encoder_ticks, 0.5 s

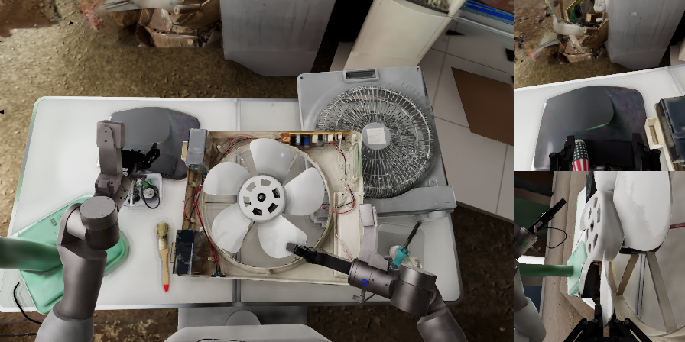R joints -51 44 14 -132 94 44 8, 232 -105 166, 35 86 -38, 8 -43 -90, 6. L joints 6 26 5 -125 -38 59 21, 474 254 169, 81 -7 -58, -11 -99 -4, 70. Camera 158 3 979, 30 -4 -95, -1 -100 4
1472,2550,2204,546,3114,2550,2139,6,2120,2345,2106,626,1621,2715,2283,70

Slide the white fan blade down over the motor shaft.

1477,2548,2188,560,3100,2542,2141,0,2120,2345,2106,626,1621,2715,2283,70
